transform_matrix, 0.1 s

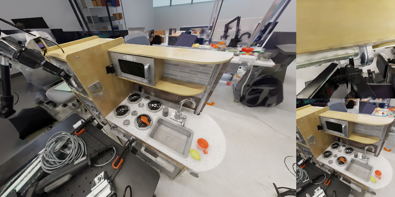R 414 301 349, 44 -50 -75, -16 -86 48, 43. Camera 291 -296 574, 58 44 -68, 55 -83 -7
matrix: 0.885 -0.158 0.439 0.414 0.093 -0.863 -0.497 0.301 0.457 0.480 -0.748 0.349; gripper: 0.043

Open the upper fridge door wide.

matrix: 0.881 -0.170 0.441 0.414 0.076 -0.870 -0.487 0.299 0.467 0.463 -0.753 0.344; gripper: 0.003
